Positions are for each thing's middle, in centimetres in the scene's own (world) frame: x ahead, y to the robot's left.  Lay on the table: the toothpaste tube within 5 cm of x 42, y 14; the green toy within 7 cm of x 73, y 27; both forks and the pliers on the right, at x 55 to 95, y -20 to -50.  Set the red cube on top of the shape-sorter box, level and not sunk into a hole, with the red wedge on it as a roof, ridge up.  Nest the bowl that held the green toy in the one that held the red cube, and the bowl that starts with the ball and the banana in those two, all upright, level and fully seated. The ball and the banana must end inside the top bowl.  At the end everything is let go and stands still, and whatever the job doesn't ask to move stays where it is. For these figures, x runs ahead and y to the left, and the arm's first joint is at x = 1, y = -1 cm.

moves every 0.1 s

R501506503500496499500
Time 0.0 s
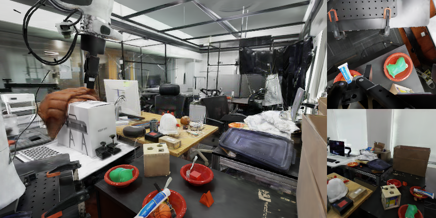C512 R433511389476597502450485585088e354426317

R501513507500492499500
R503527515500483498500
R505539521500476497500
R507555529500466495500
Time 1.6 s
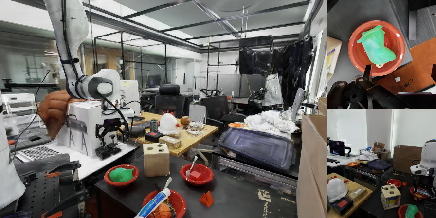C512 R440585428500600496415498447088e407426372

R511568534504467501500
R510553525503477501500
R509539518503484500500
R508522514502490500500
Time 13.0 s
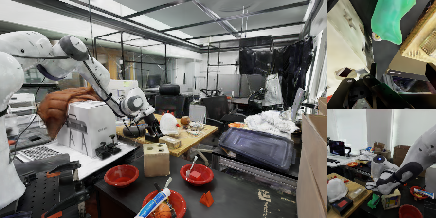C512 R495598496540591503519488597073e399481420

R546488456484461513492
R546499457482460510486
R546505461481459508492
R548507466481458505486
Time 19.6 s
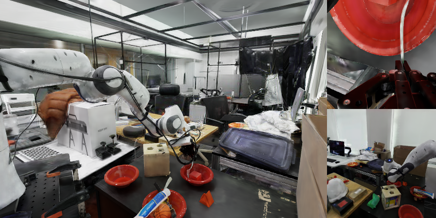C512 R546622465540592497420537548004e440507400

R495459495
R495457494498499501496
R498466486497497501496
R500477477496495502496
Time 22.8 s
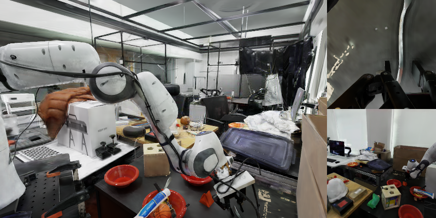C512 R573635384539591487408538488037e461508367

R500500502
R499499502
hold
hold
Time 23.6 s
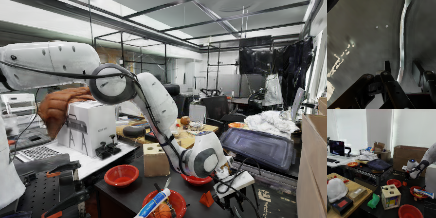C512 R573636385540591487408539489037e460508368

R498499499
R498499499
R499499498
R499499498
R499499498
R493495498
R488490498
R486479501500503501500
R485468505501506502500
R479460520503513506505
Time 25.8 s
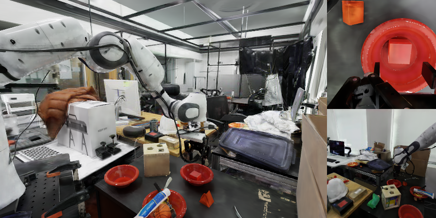C512 R542609434502600496425504566065e451483385

R496498509505505503500
R498498506504503502500
R499498505503502502500
R499498505503501502500
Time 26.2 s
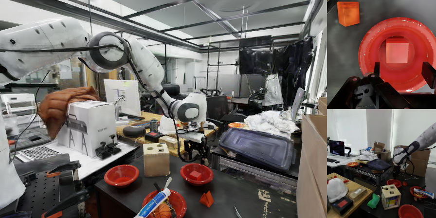C512 R541609435501600497427503568065e451483385

R499498505503501502500
R499498505503500501500
R500498504
R501498502
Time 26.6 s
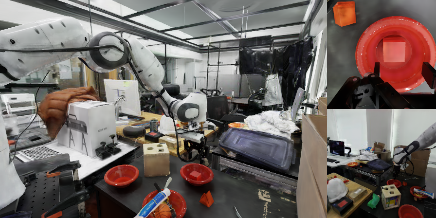C512 R541609436500600499428500569065e451483385

hold
hold
hold
hold
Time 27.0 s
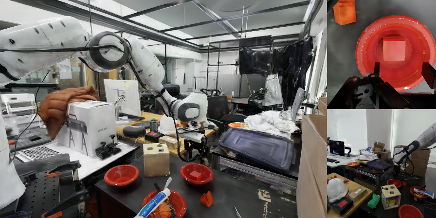C512 R541609436500600500427500569065e451483385

hold
hold
R499507500
R499514500
R499529500
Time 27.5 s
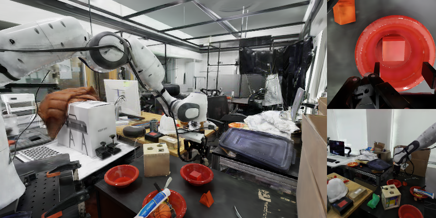C512 R541609436499600500427500568065e452484385

R499542500
R502552501
R506556503
R508551505
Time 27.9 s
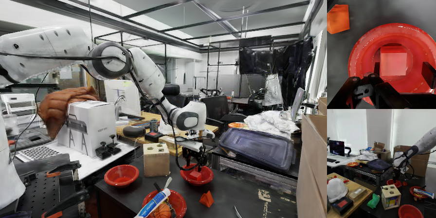C512 R538621435497600499427499568065e452491385

R510545505
R510535506501499497500
R510528506501500497500
R510519506
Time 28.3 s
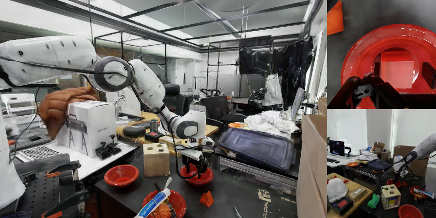C512 R539630435498600499426499568065e453500385

R509513505
R508509504
R506508503
R504507502
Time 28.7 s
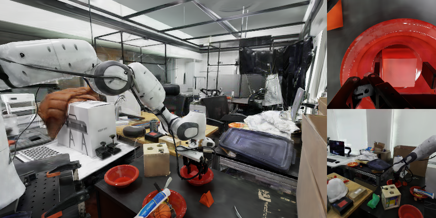C512 R540631436499600499426500568065e453503385

R503507501
R502506500
R502503500
hold
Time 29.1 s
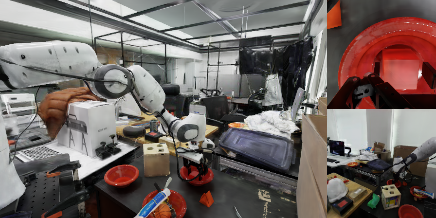C512 R540633436499600500426500568065e452505385

hold
hold
hold
hold
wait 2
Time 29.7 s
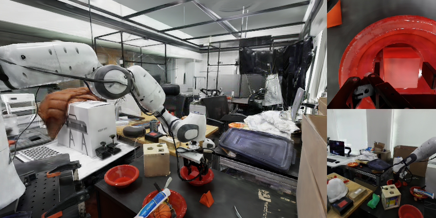C512 R541633436500600500426500568065e452506385

hold
hold
hold
R499499499500499500460
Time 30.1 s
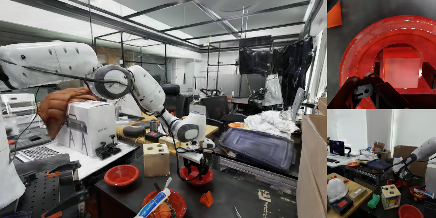C512 R541633436500600500427500568063e452506385

R499499499500499500460
R499499499500499500460
R499500499500499500460
R499500499500499500460
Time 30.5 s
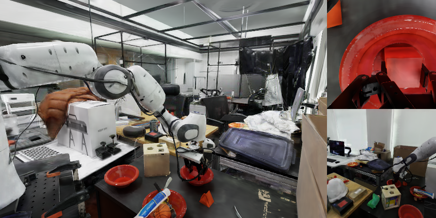C512 R541633436500600500427500568047e453505385

R499500499500499500460
R496493497500499500460
R493486496
R492473496
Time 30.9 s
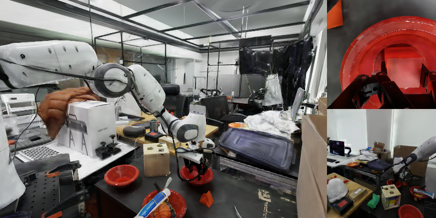C512 R541632436501600500427500568047e453503385

R492461497
R491446499
R489436500
R476426506
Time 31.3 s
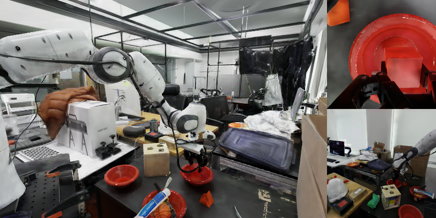C512 R541619437502600501427500568047e452490386

R462420512
R441426522498499503490
R425435528498500503490
R412450533498501503490
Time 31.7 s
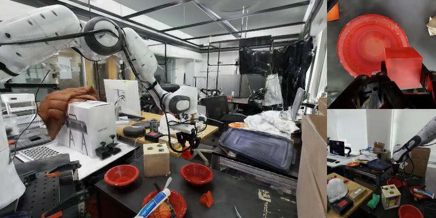C512 R528599446501600501426500567047e445471388

R408462535498501502490
R410470535
R414475534
R426481529
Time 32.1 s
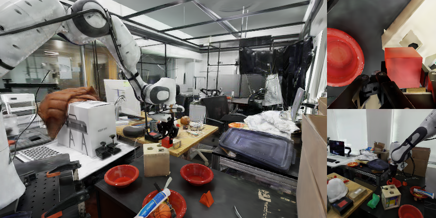C512 R502591459499600500425499566047e432457393

R437486525
R458494516
R474501510
R490502503
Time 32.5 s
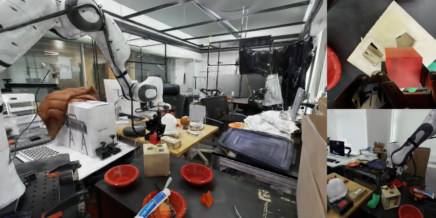C512 R487590465498600500425499567047e426453395

hold
R503498501
R503497503
R502496504
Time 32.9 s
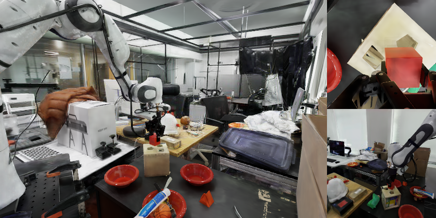C512 R487591464499600500426499567047e425453395

R501496504
R501497504
R501498503
R501499502
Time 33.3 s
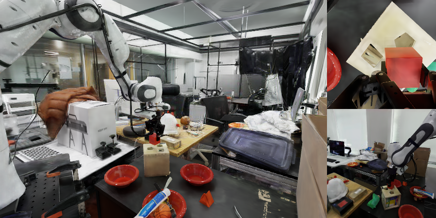C512 R487590465499600500426499568047e425452395

hold
hold
hold
hold
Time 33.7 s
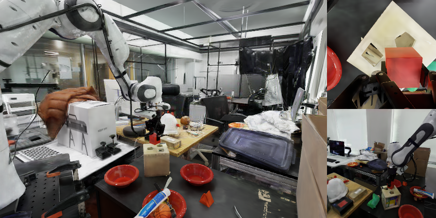C512 R487590466500600500426500568047e425453396

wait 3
R500507502
R500513504
R500518503
R500521503
R501521503
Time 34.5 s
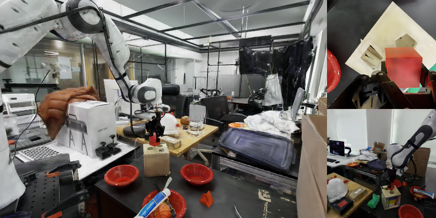C512 R487593465499600499426500567047e425454397

R501520503
R502515504
R502510505
R502506505
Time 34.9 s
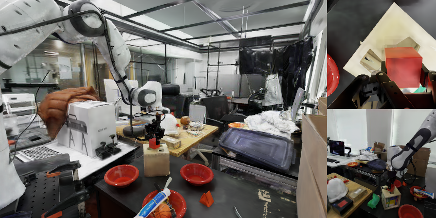C512 R487596465499600498426500567047e426456398

R502504505
R502504505
R502505505
R501505504
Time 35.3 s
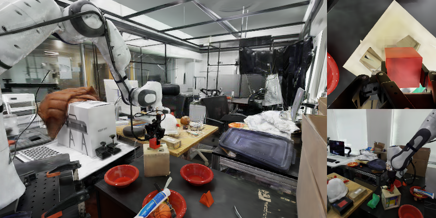C512 R487597465500600499426500567047e426457398

R500504503
R499503502
R499501502
R499499502501501500520
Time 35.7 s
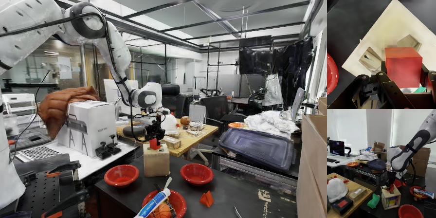C512 R487598466500600499426500567047e427457398

R499498501501501500520
R499499500500500501520
R498499499500500501513
R498499499
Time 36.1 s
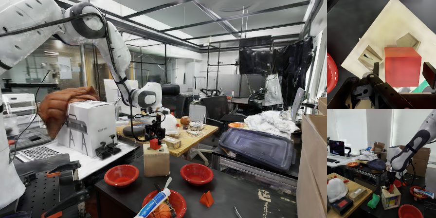C512 R487598466500600500426500568067e426458398

R498499499
R499499499
R499499498
R499499498
R499499498
R499499498
R499499498
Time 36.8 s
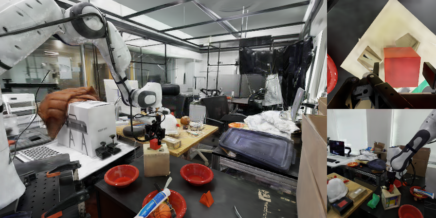C512 R487598466500600500427500568067e426457398

hold
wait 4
R498491499
R497483497
R496471497499501499500
